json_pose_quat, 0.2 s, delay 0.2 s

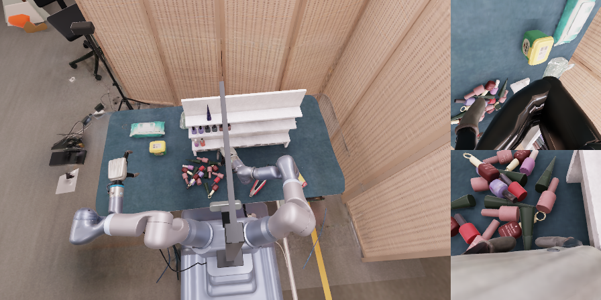R 430 36 42, -17 69 -70, 98 12 -13, 25, tips -11 93 115, -30 117 140, -36 77 107, -45 70 82, -59 66 69. L 357 453 216, 57 -45 -69, 81 22 54, 98, tips 2 68 139, 12 151 147, 21 79 91, 37 76 80, 50 77 62. Camera -143 14 1289, 46 -1 -89, -4 -100 0
{"right": {"position": [0.430, 0.036, 0.042], "rotation": [0.325, -0.631, -0.672, -0.209], "gripper": 0.025, "thumb": [-0.011, 0.093, 0.115], "index": [-0.030, 0.117, 0.140], "middle": [-0.036, 0.077, 0.107], "ring": [-0.045, 0.070, 0.082], "little": [-0.059, 0.066, 0.069]}, "left": {"position": [0.357, 0.453, 0.216], "rotation": [0.395, 0.623, 0.674, 0.033], "gripper": 0.098, "thumb": [0.002, 0.068, 0.139], "index": [0.012, 0.151, 0.147], "middle": [0.021, 0.079, 0.091], "ring": [0.037, 0.076, 0.080], "little": [0.050, 0.077, 0.062]}}

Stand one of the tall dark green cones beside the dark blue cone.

{"right": {"position": [0.431, 0.041, 0.025], "rotation": [0.327, -0.629, -0.674, -0.208], "gripper": 0.024}}
